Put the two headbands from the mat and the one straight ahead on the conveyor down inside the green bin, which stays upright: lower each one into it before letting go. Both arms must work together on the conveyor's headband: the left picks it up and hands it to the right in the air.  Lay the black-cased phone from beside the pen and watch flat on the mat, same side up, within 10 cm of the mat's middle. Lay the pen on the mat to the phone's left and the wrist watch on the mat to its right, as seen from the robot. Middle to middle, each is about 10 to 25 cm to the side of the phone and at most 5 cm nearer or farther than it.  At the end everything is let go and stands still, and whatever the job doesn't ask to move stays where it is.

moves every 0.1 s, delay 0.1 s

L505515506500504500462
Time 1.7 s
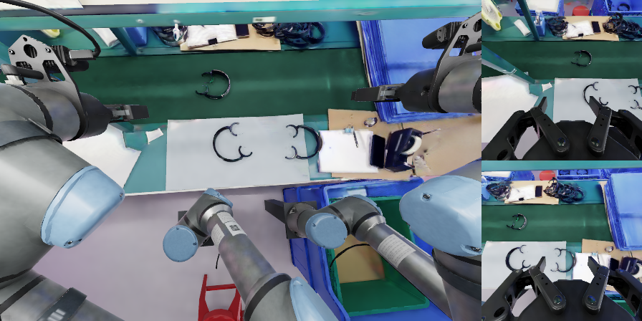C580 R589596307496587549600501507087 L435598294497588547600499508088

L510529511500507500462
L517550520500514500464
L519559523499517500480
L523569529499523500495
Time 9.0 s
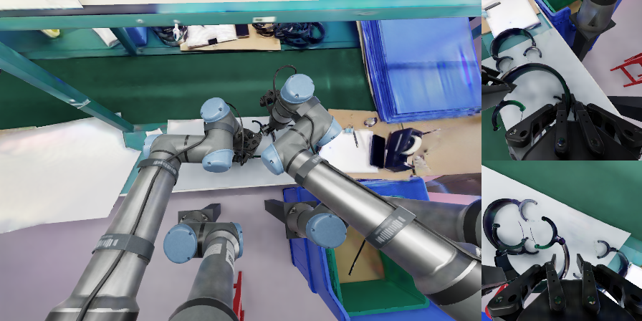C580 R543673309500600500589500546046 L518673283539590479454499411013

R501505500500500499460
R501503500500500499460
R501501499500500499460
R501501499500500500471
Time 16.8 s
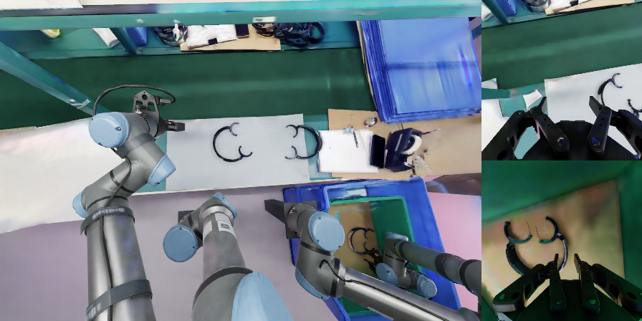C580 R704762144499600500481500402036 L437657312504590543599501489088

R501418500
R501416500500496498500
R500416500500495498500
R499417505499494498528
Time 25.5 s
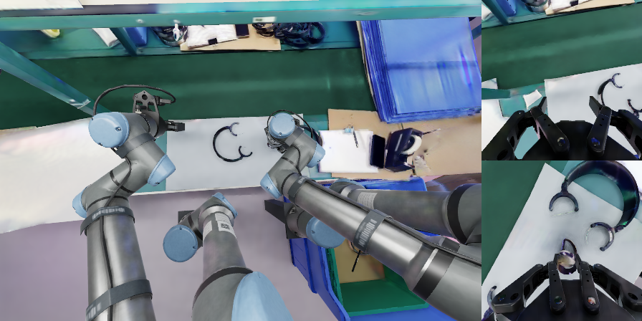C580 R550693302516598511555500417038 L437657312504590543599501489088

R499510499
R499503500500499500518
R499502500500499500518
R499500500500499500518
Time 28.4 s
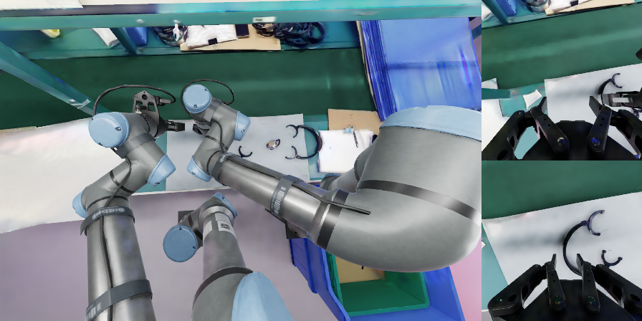C580 R476680306500600500600500490046 L437657312504590543599501489088

hold
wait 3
R500515500
R500529500500498501500
R500539500
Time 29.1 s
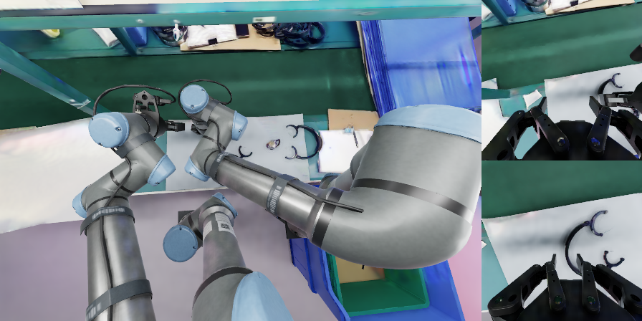C580 R475683306500600500600500491046 L437657312504590543599501489088

R500537500
R500529500
R501523500
R501514500
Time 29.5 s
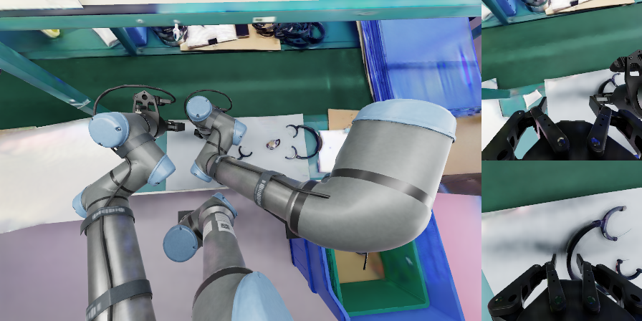C580 R475695306500600500600500493046 L437657312504590543599501489088

R501510500
R501505500500500500460
R501503500500500500460
R501501500500500500460
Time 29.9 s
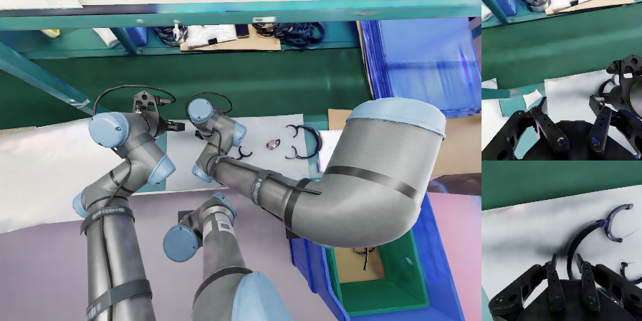C580 R475697306500600500600500493037 L437657312504590543599501489088

R500501501500500500471
R500501501500500500485
R500500500500500500489
R500500500500500499489
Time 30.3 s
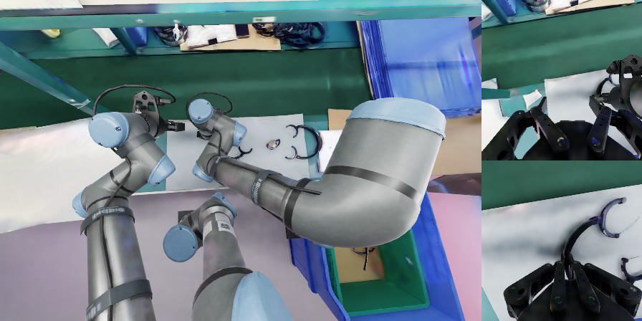C580 R475698306499600500600501493011 L437657312504590543599501489088

R500500500500500499489
R502483500
R502466500
R524453498500503501490
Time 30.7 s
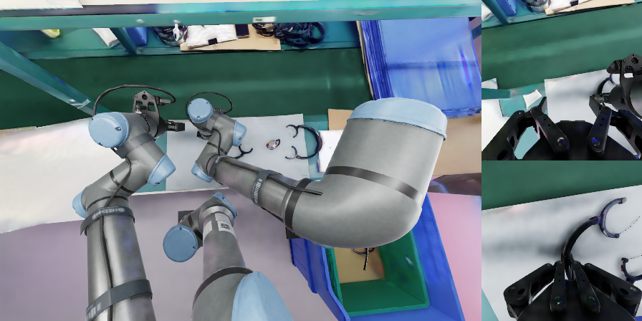C580 R476693306501600500600499493011 L437657312504590543599501489088

R544455497500507501490
R575473494500514500490
R588488493500519500490
R599499493500523500490
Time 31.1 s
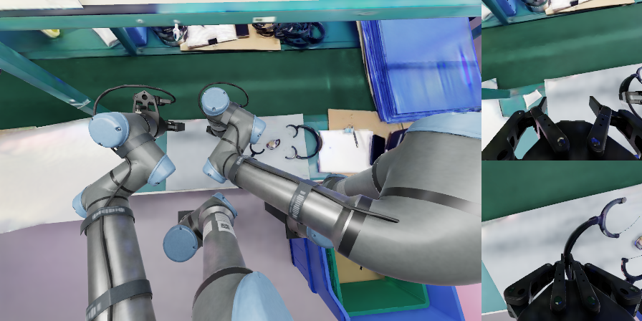C580 R493682305500600500598500482011 L437657312504590543599501489088

R599498493500525501490
R598499492500527500490
R599499492500528500490
R598499493500529500490
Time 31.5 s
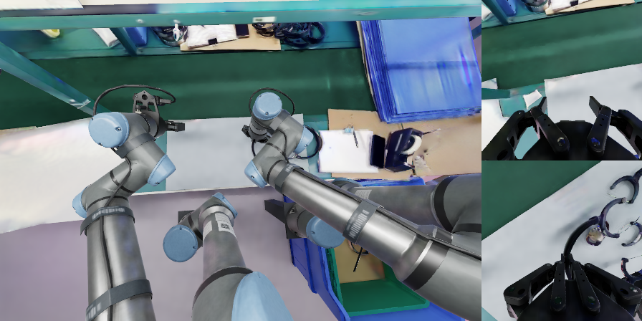C580 R529682302500600500588500452011 L437657312504590543599501489088

R599499493500530500490
R598499491500532500490
R598499489500533500490
R599499486500534500490
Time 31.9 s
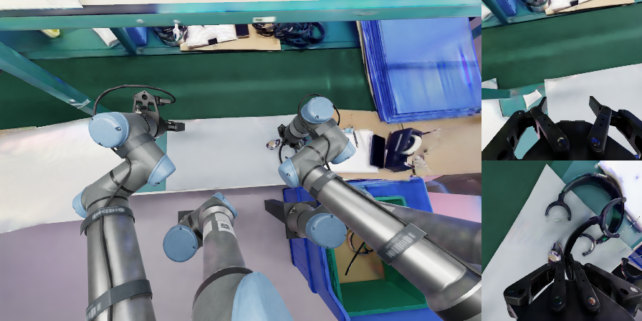C580 R564682299500600500564500423011 L437657312504590543599501489088

R598499483500535500490
R597499478500535500490
R595500474500536500490
R593500467500536500490
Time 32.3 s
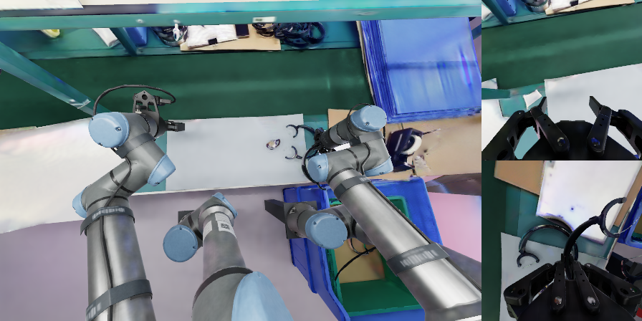C580 R604682292500600500520500402011 L437657312504590543599501489088

R591500462500536500490
R588500454500536500490
R585500449500536500490
R579500441500536500490
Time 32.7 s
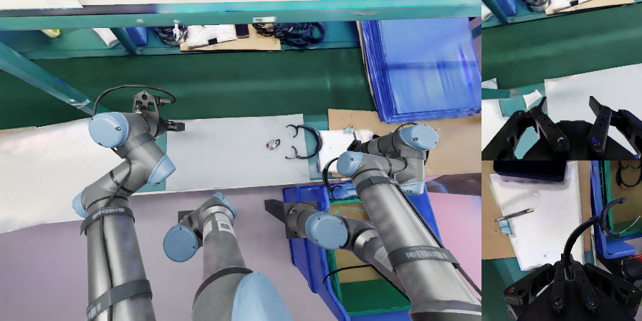C580 R632682279500600500480500402011 L437657312504590543599501489088

R575500437500536500490
R568501430500535500490
R564503425500535500490
R554505418500534500490
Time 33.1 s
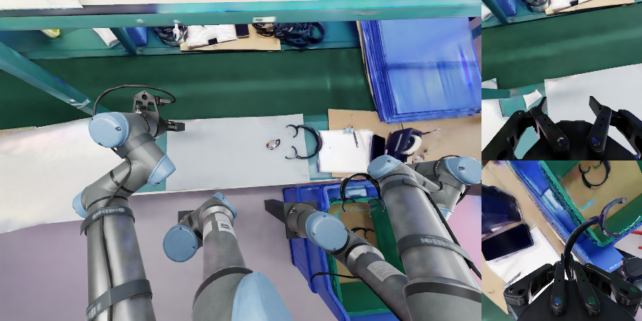C580 R659682255500600500440500420011 L437657312504590543599501489088

R548507414500533500490
R536510410500532500490
R530513407500531500490
R521530413500530500490
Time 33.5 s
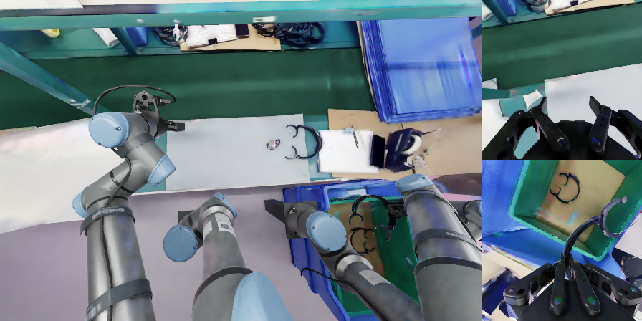C580 R675685224500600500413500451011 L437657312504590543599501489088

R518546419500529500490
R512571438500527500490
R509582451500526500490
R504595471500524501490
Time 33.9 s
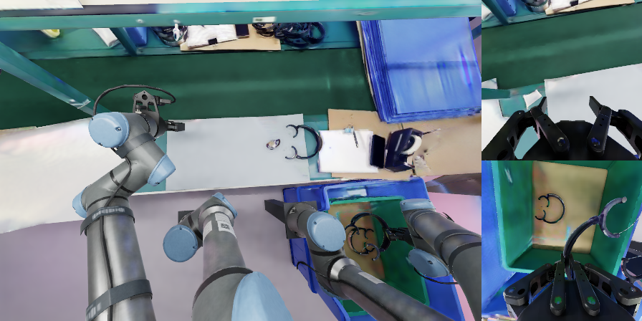C580 R682703197501600500401501485011 L437657312504590543599501489088

R503596480500522501490
R500595491500515501490
R500591495500509500490
R500581499
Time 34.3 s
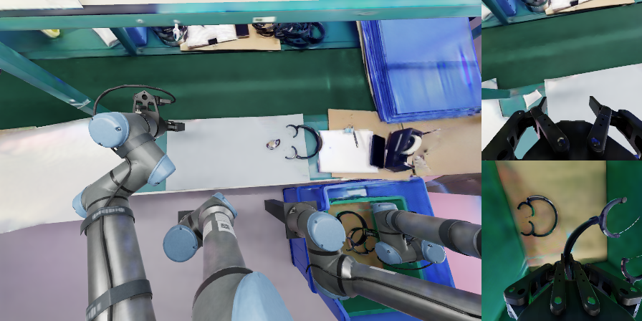C580 R683741190500600500400500510011 L437657312504590543599501489088

R500574499
R500560499
R499553499
R499541500
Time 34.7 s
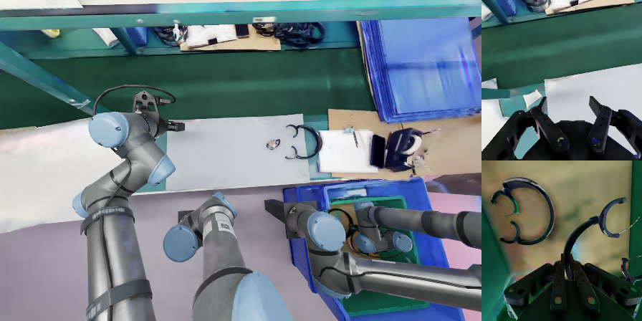C580 R683763190500600500401500511011 L437657312504590543599501489088

R500533500
R500521500
R501514500
R500506500500500500525
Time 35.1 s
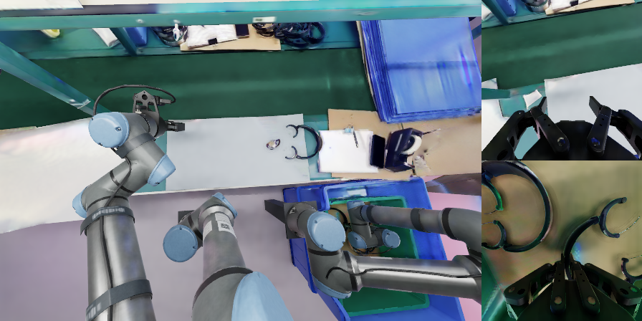C580 R683774190500600500401500511011 L437657312504590543599501489088

R500502500500500500525
R500500500500500500525
R500500500500500501515
hold
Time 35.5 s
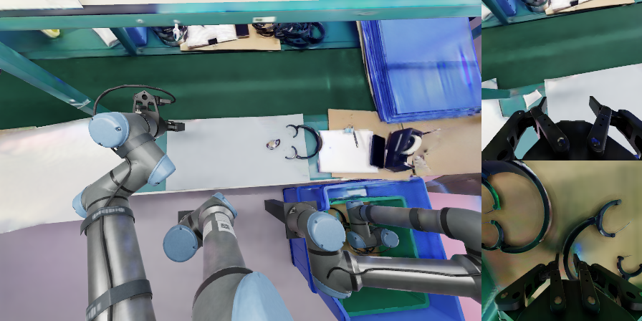C580 R682775190500600500401500511034 L437657312504590543599501489088

hold
hold
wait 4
R500484500
R500468500
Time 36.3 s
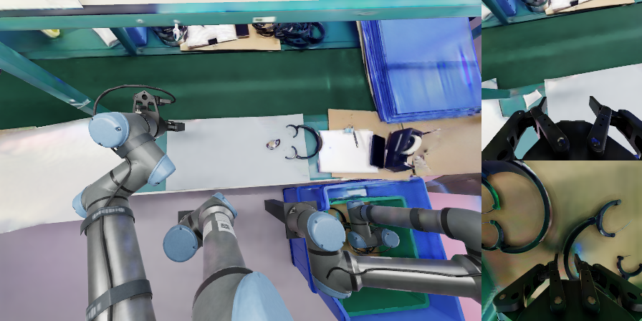C580 R683774190500600500401500511036 L437657312504590543599501489088

R499445500
R499435500
R500424500500496499500
R500421500500492499500
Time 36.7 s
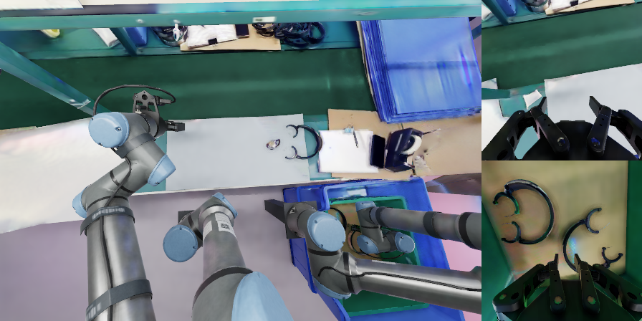C580 R683755190500600500401500511036 L437657312504590543599501489088

R500420500500480500500
R500422500500472500500
R500427501500466500500
R499430503500466500500
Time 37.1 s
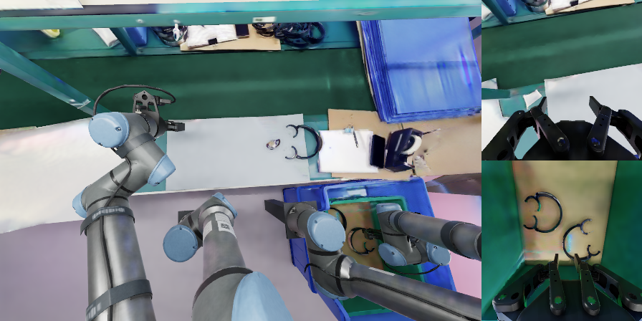C580 R683723190500600501402500480036 L437657312504590543599501489088

R499436506500466500500
R500438510500466499500
R500444515500466499500
R500446520500466500500
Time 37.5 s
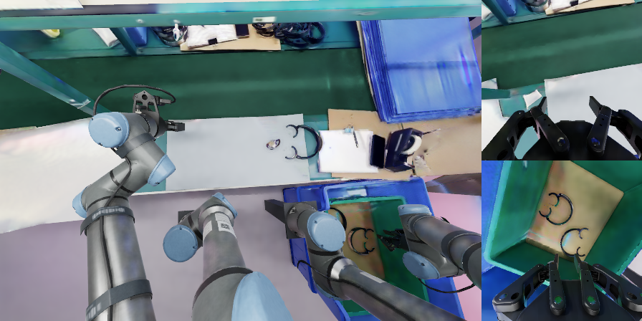C580 R682703192500600501416500446036 L437657312504590543599501489088

R500453527500465500500
R499457533500466500500
R498470541500466500500
R498478547500466500500
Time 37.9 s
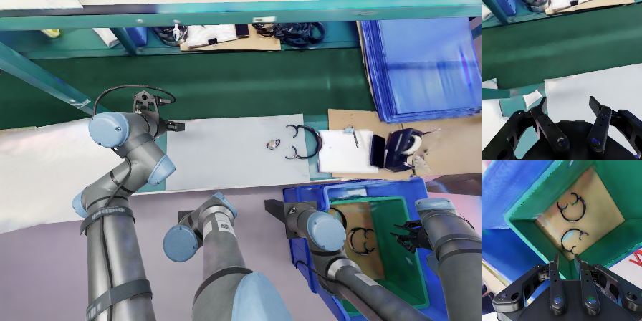C580 R682687202500600501446500416036 L437657312504590543599501489088

R497489551500465500500
R496493551500465500500
R495497551500466500500
R494497551500466500500
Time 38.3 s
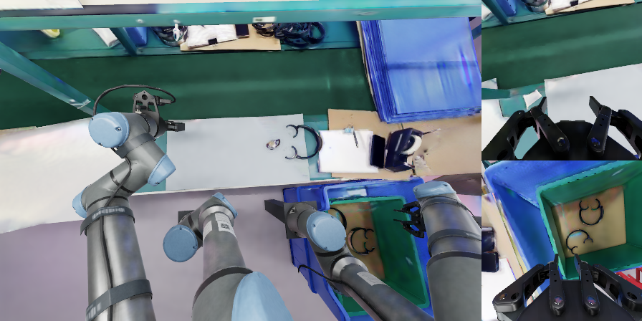C580 R681682222499600500492500400036 L437657312504590543599501489088

R493497551500466500500
R492497551500465500500
R491497551500465500500
R490498552500466500500
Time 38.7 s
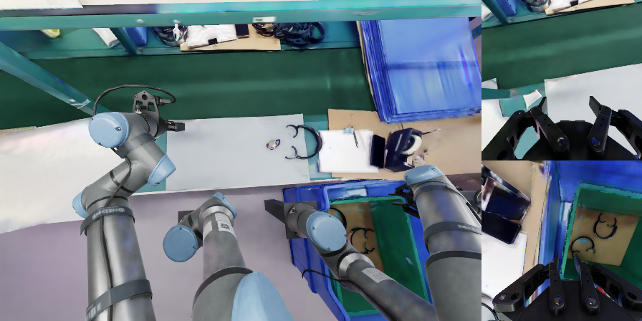C580 R678681238500600500529501404036 L437657312504590543599501489088

R489498552500466500500
R488498553500466500500
R487498553500465500500
R486498555500466500500
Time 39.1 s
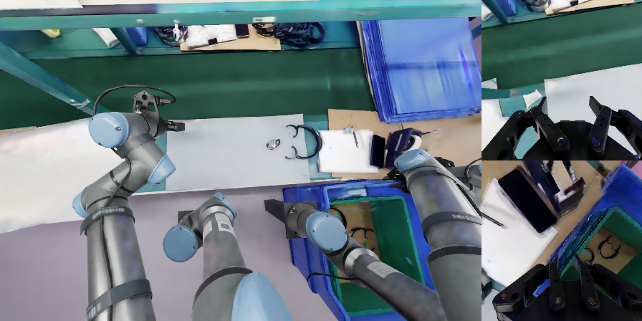C580 R674680257500600501567501425036 L437657312504590543599501489088

R484498556500466500500
R484498558500466500500
R482499561499465500500
R482499564499465500500
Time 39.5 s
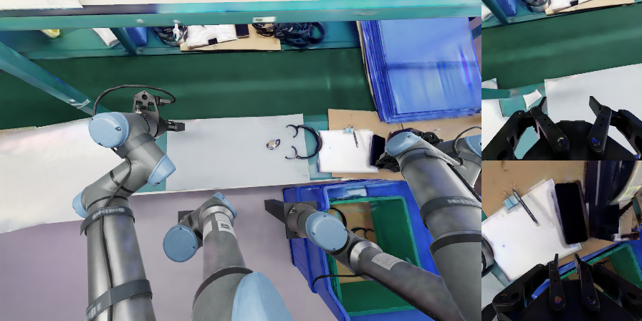C580 R669679277500600501592501460036 L437657312504590543599501489088

R481500564499468500500
R482500563500470500500
R483502555500476500500
R485502549500480500500
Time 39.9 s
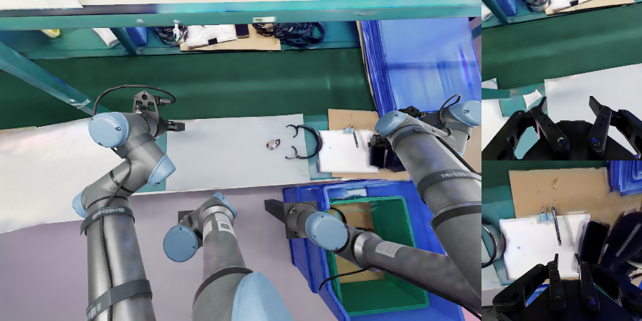C580 R663678299500600500600500498036 L437657312504590543599501489088

R488503537499490500500
R490503531500496500500
R494503516
R497502507
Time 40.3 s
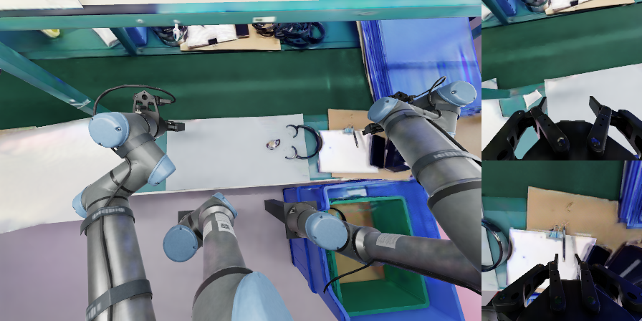C580 R659679313500600500599500511036 L437657312504590543599501489088

hold
hold
R499516500
R499531499499500500500
R499540498
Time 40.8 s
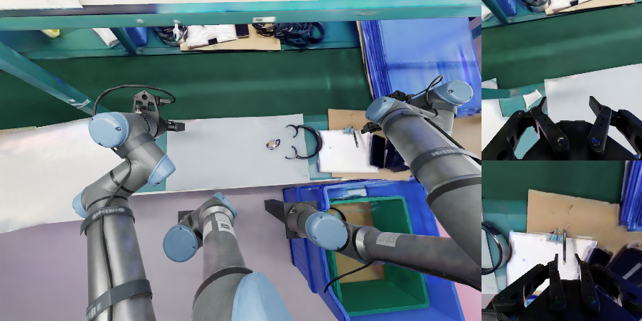C580 R658681314500600500599500511036 L437657312504590543599501489088

R499537498
R499529499
R500523499
R500513500
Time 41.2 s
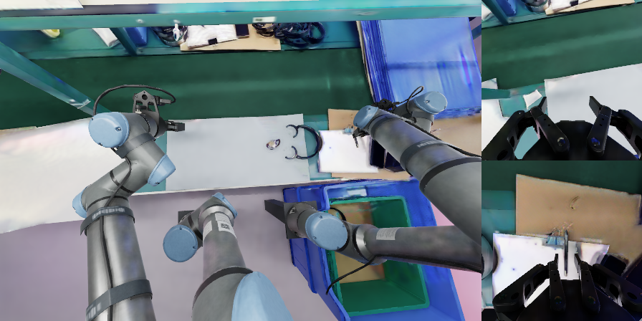C580 R658694313500600500599500511036 L437657312504590543599501489088

R500510499
R500504499499500500464
R500503499499500500464
R500500500499500500466
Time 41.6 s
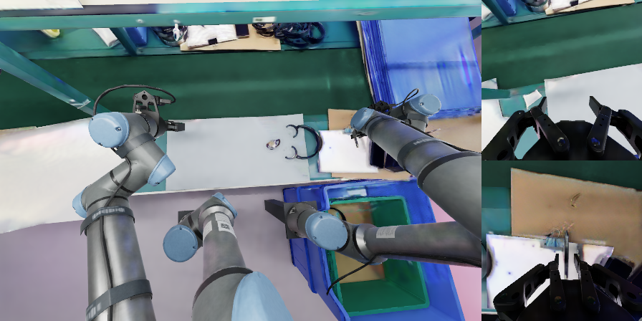C580 R658697313500600499599500511027 L437657312504590543599501489088

R500500500500500500481
R500500500500500500492
R500500500500500500492
R500500500500500500492
R500487500
R499474500
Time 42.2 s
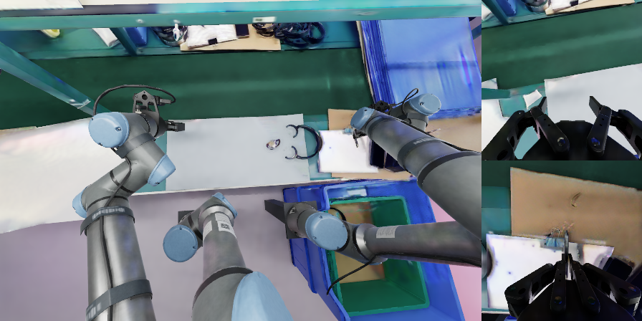C580 R658696313500600499599501511008 L437657312504590543599501489088

R485458499
R471453498
R445465496
R430482494
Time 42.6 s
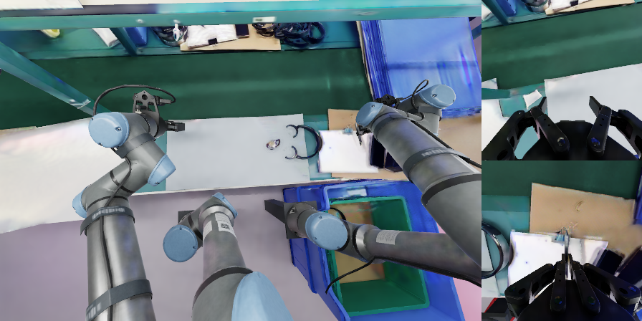C580 R649681312500600499599500511008 L437657312504590543599501489088

R418497493
R419498494
R420499494
R420499493
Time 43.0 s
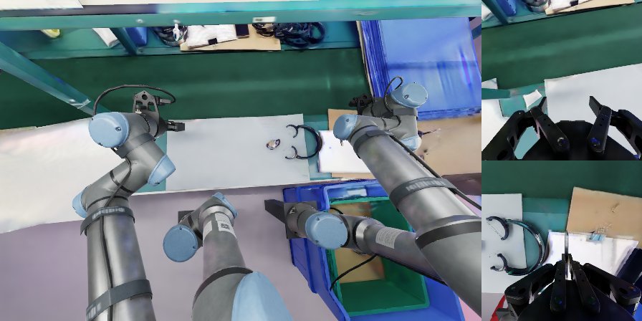C580 R620681310500600499599500511008 L437657312504590543599501489088

R419499493501501500492
R419500493
R419499493
R419500493
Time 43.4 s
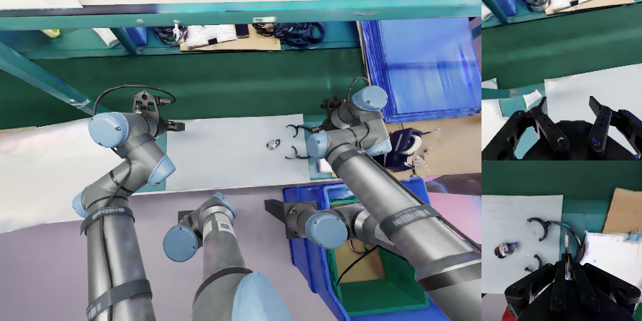C580 R594680308500600500599500510008 L437657312504590543599501489088

R419499492500501500492
R419500493
R420499493
R419500493
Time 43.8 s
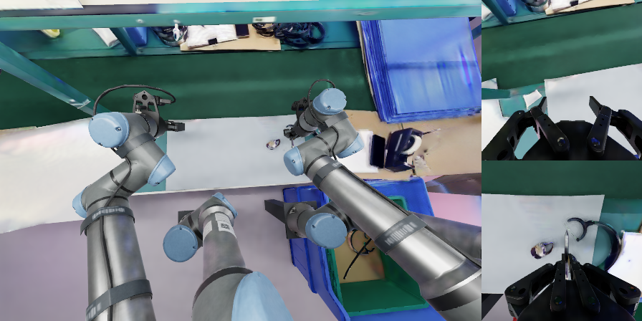C580 R561680305500600499600500509008 L437657312504590543599501489088

R419500494500501500492
R419500494
R418499494
R419500493500501500492
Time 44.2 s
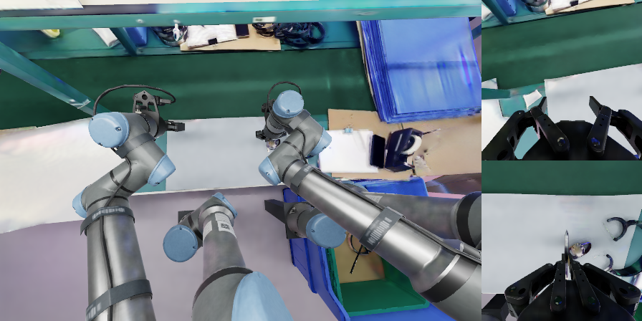C580 R536680302500600499600500508008 L437657312504590543599501489088

R419500493
R419500493
R420500493
R421501493501501500492
